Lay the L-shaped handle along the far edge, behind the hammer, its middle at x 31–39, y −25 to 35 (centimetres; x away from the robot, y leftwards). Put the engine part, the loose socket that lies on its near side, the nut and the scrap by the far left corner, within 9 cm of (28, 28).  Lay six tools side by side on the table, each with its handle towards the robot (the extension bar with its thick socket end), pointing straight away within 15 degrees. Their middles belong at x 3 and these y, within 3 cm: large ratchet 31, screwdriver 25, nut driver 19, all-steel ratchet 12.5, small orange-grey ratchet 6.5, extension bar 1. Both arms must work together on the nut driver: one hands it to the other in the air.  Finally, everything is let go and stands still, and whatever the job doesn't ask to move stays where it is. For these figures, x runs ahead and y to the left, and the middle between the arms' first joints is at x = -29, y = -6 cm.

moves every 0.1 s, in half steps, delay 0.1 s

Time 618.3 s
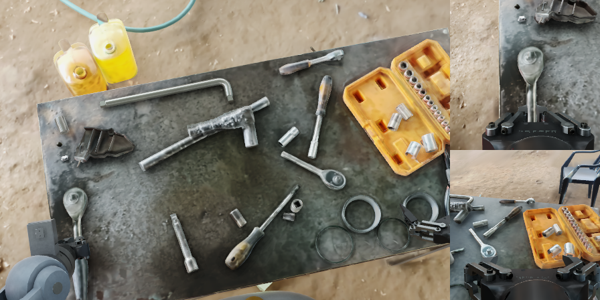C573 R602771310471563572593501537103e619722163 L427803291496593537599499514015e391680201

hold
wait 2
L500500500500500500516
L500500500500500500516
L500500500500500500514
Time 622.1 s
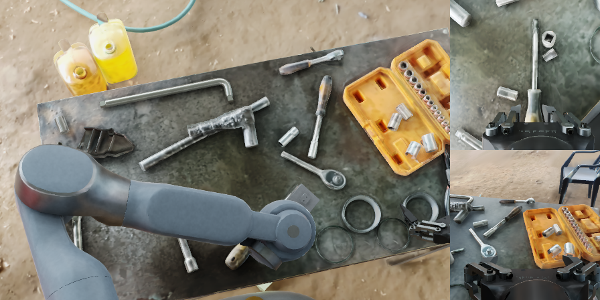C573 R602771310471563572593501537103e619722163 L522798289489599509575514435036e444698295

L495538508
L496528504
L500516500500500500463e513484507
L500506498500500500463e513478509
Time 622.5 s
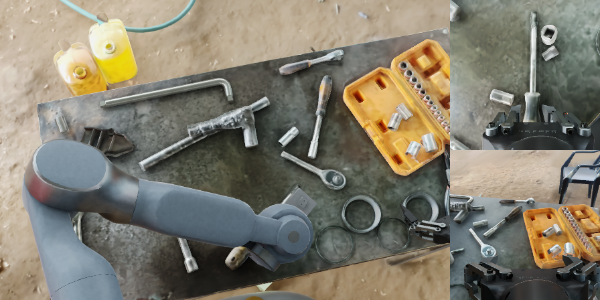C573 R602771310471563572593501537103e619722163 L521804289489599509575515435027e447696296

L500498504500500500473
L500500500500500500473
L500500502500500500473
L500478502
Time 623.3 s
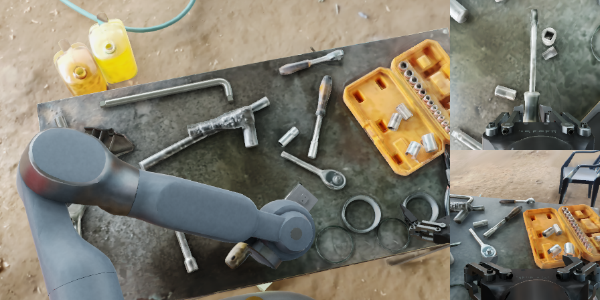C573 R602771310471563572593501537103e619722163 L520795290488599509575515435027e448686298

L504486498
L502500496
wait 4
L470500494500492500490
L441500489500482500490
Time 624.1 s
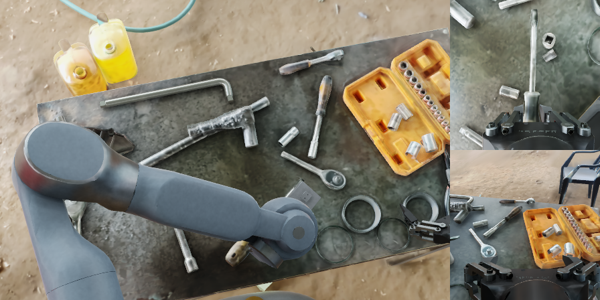C573 R602771310471563572593501537103e619722163 L519791290489599509576515437027e445680296

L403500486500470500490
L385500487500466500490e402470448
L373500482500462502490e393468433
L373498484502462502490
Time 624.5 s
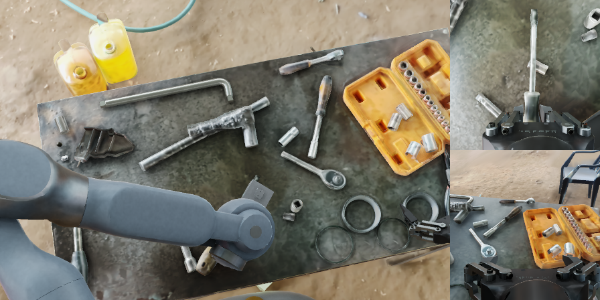C573 R602771310471563572593501537103e619722163 L497792287487599506589515457027e427677286

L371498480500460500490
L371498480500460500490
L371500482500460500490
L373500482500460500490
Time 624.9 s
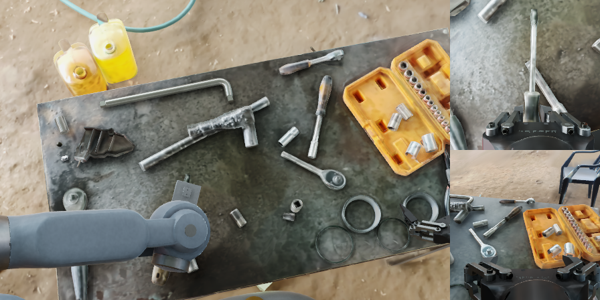C573 R602771310471563572593501537103e619722163 L470792283485599502598515484027e406674264

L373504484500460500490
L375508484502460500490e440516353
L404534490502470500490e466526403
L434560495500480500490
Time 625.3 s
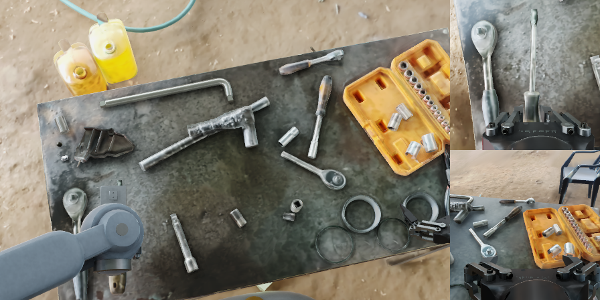C573 R602771310471563572593501537103e619722163 L447794281486599499598514510027e393675241

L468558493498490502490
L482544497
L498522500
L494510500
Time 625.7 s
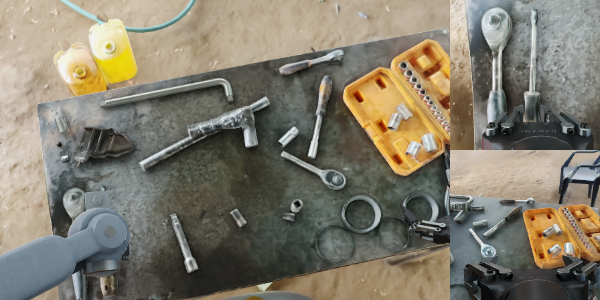C573 R602771310471563572593501537103e619722163 L444803279485599498598515514027e393678239

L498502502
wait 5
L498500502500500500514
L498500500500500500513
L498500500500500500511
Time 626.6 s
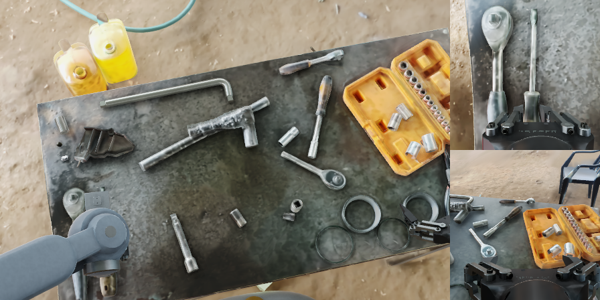C573 R602771310471563572593501537103e619722163 L443804280485599498598515514035e393678239

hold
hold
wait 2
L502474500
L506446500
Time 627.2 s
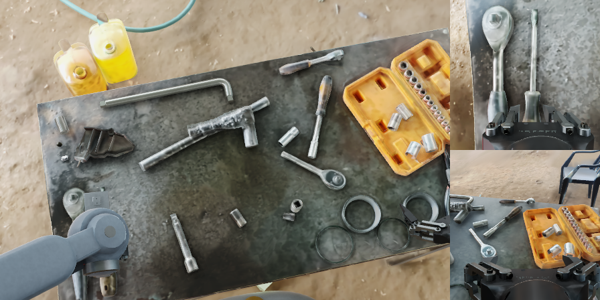C573 R602771310471563572593501537103e619722163 L443802279485599497598516514038e393678239

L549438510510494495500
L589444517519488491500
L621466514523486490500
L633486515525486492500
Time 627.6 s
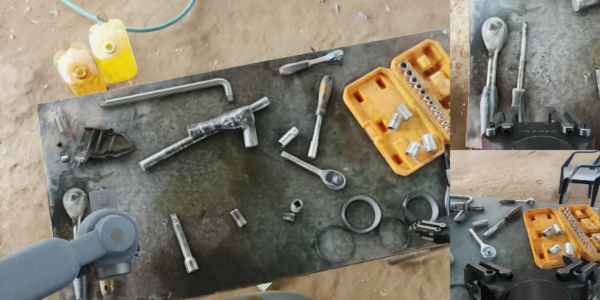C573 R602771310471563572593501537103e619722163 L457792284488599508596509525038e395678243

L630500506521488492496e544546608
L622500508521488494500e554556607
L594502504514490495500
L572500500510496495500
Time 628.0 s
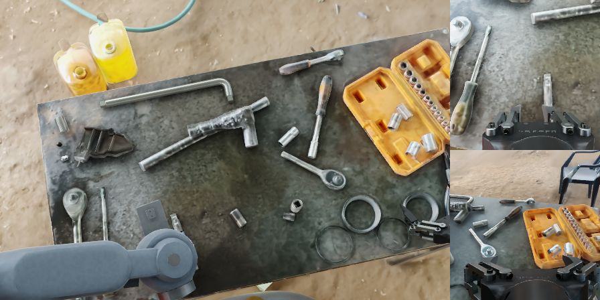C573 R602771310471563572593501537103e619722163 L480792286491597522594501535035e403684262

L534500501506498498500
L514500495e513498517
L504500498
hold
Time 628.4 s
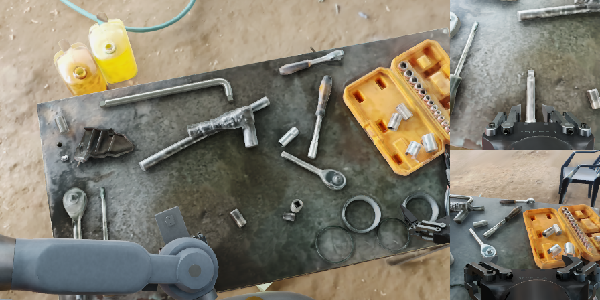C573 R602771310471563572593501537103e619722163 L485792286491597524593500536035e408687269

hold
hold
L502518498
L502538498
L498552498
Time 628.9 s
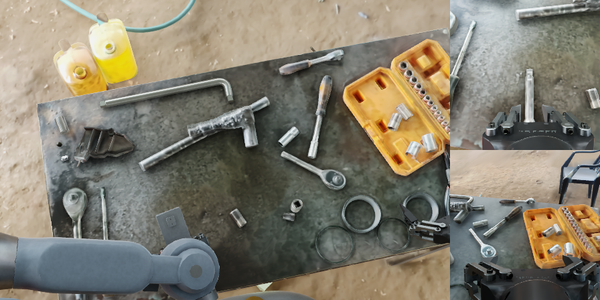C573 R602771310471563572593501537103e619722163 L485795286492597525593499536035e409688270

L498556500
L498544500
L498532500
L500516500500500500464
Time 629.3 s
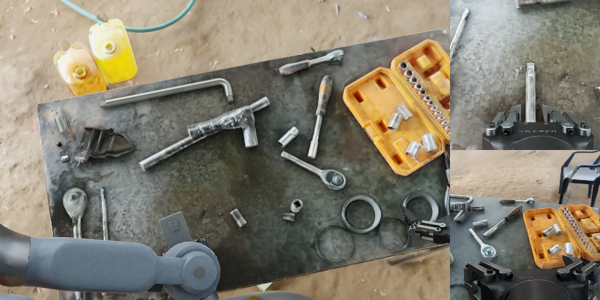C573 R602771310471563572593501537103e619722163 L485803286491597524593499536035e410692271

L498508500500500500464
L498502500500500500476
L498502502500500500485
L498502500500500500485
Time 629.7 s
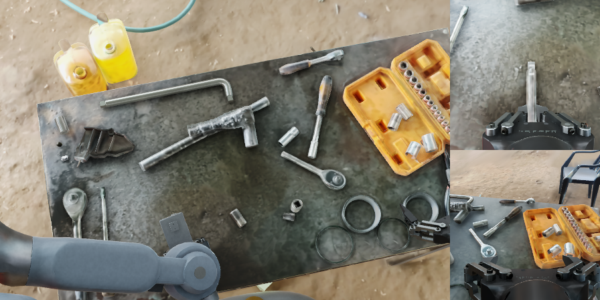C573 R602771310471563572593501537103e619722163 L485804286492597524593499536016e410692271

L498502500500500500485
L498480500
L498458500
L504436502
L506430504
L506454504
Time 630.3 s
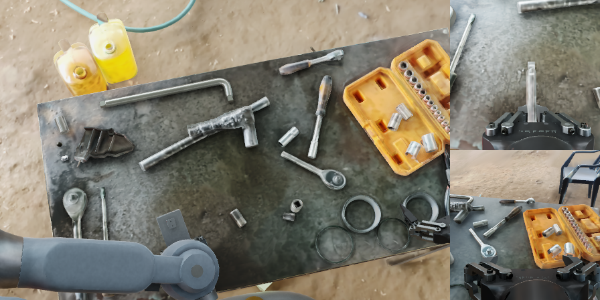C573 R602771310471563572593501537103e619722163 L485794286491597523593500536016e408688270

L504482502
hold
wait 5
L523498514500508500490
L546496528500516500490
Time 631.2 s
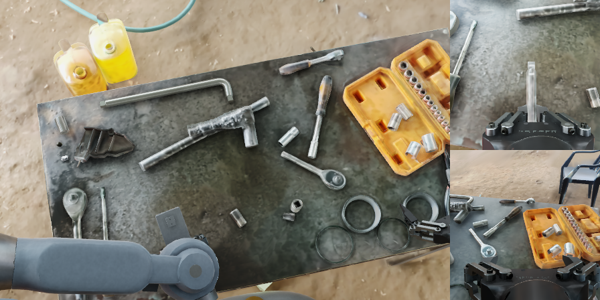C573 R602771310471563572593501537103e619722163 L486792286492597524594500534016e410687272

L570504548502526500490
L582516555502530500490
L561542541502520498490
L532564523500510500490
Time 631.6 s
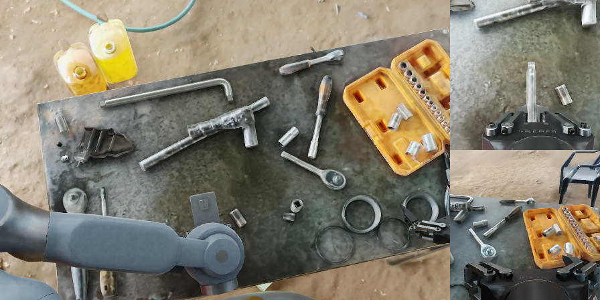C573 R602771310471563572593501537103e619722163 L500794294497597526599499517016e418688280

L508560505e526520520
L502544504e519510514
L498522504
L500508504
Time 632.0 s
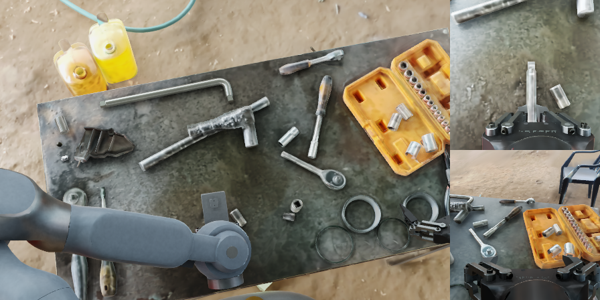C573 R602771310471563572593501537103e619722163 L502804295497597525599500514016e423691284

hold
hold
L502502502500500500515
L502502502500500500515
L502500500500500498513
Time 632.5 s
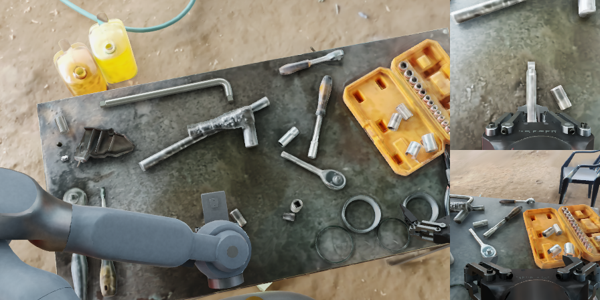C573 R602771310471563572593501537103e619722163 L502804296497597525599500514025e424692284

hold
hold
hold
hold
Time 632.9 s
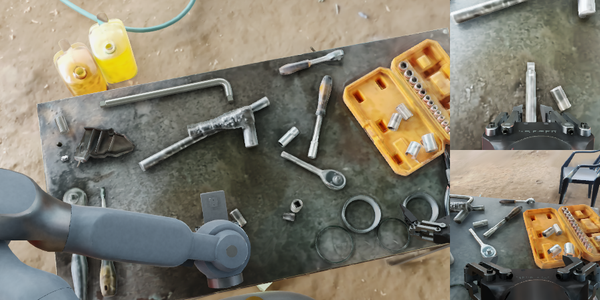C573 R602771310471563572593501537103e619722163 L502804296497597525599499514029e423690284

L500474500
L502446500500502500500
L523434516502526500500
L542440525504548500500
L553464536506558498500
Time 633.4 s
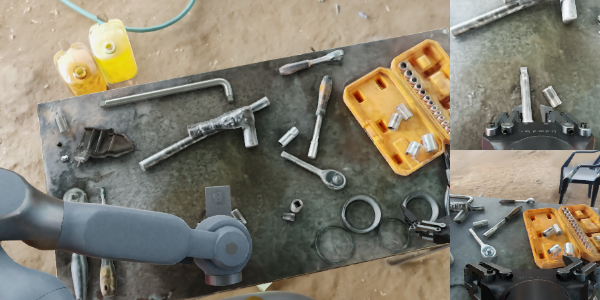C573 R602771310471563572593501537103e619722163 L506793298502597526600499496029e423685285

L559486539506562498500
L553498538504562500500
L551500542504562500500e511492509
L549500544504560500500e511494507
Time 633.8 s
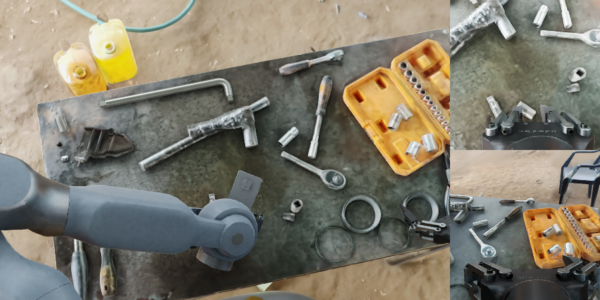C573 R602771310471563572593501537103e619722163 L518791303514596525589499455029e427678287

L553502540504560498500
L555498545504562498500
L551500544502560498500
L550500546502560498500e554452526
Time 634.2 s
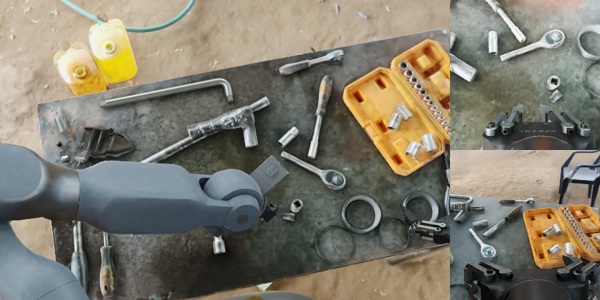C573 R602771310471563572593501537103e619722163 L531791311528595516554498416029e433675291

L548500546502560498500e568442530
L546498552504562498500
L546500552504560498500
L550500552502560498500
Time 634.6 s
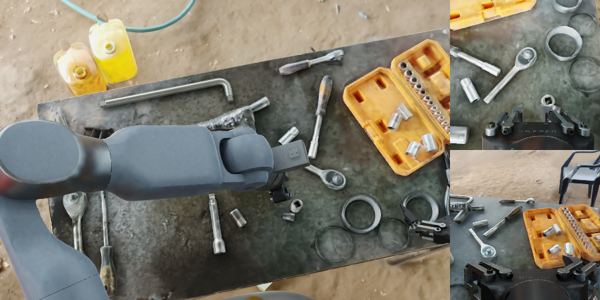C573 R602771310471563572593501537103e619722163 L543791317535594501509498400029e446668296

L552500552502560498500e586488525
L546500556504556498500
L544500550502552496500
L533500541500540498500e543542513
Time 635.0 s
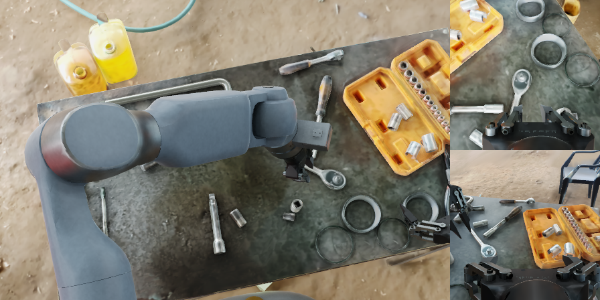C573 R602771310471563572593501537103e619722163 L554791323534593486465498406029e461668300

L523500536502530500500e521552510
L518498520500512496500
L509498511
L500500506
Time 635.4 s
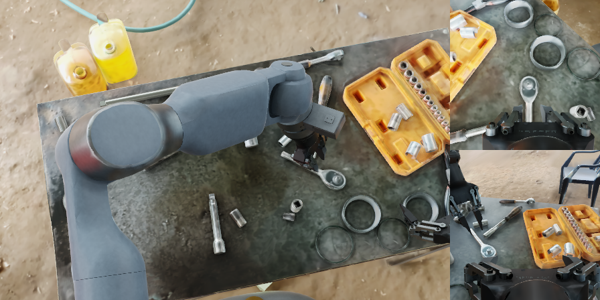C573 R602771310471563572593501537103e619722163 L557791327533593482453499412029e466673302

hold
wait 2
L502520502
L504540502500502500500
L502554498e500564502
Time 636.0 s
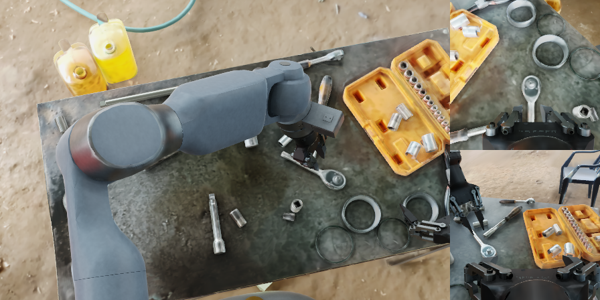C573 R602771310471563572593501537103e619722163 L558795328533593482453499412029e466677302

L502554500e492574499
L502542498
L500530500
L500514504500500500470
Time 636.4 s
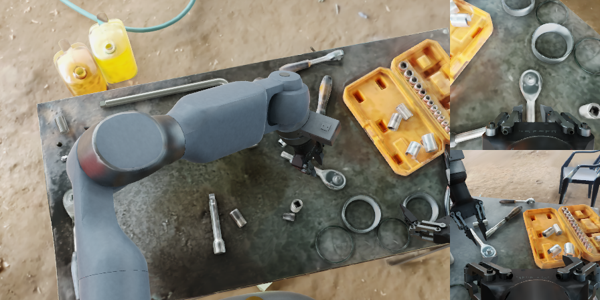C573 R602771310471563572593501537103e619722163 L558804328533593482453499412029e466687302

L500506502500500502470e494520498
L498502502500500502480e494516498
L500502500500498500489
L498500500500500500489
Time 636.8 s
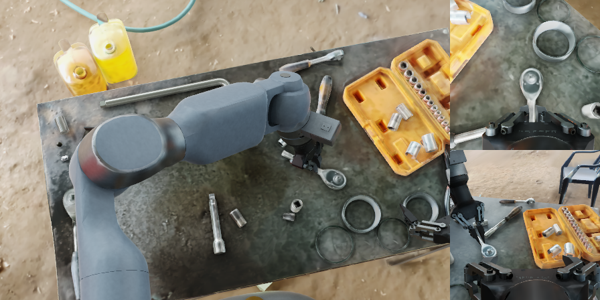C573 R602771310471563572593501537103e619722163 L558804328532593482453499412011e466689302

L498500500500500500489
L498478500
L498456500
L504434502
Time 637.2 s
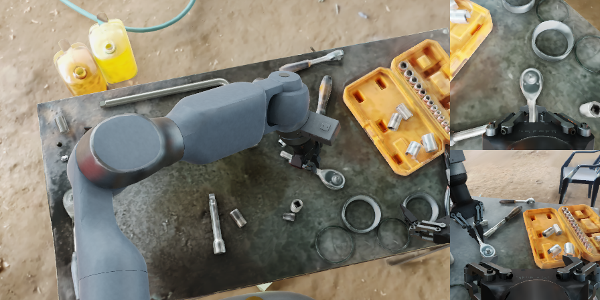C573 R602771310471563572593501537103e619722163 L557801328532593481453498412011e464688302

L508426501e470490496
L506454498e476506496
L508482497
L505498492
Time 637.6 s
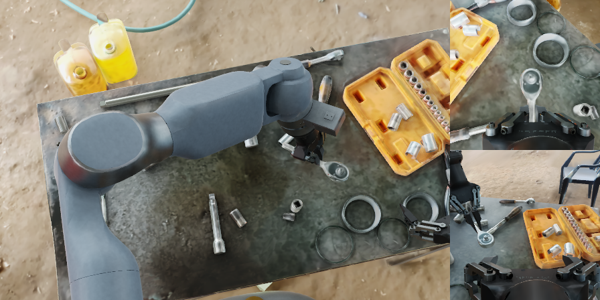C573 R602771310471563572593501537103e619722163 L558792329532593482453499412011e461685301

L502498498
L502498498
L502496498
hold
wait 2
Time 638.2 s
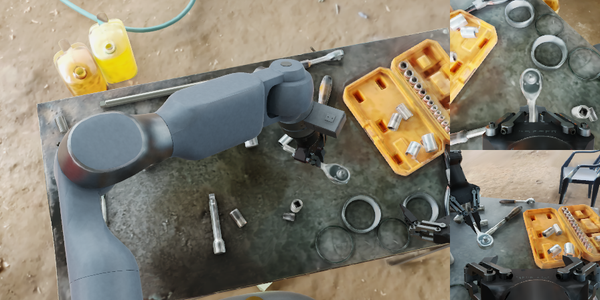C573 R602771310471563572593501537103e619722163 L558792328532593481453499412011e458685301

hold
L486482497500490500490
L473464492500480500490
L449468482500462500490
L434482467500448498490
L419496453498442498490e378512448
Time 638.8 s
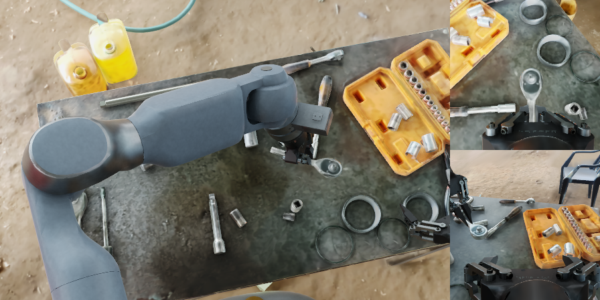C573 R602771310471563572593501537103e619722163 L547787327536593493480500402011e445682296

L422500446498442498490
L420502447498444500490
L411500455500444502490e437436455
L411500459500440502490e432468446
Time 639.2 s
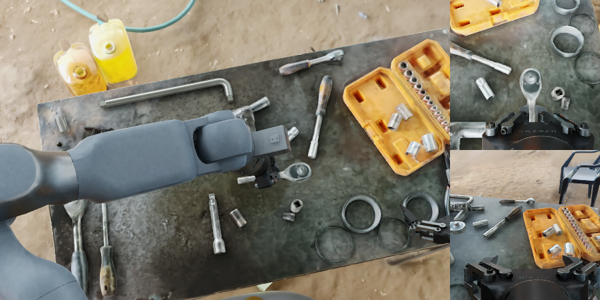C573 R602771310471563572593501537103e619722163 L530787320537593508525499403011e425678286

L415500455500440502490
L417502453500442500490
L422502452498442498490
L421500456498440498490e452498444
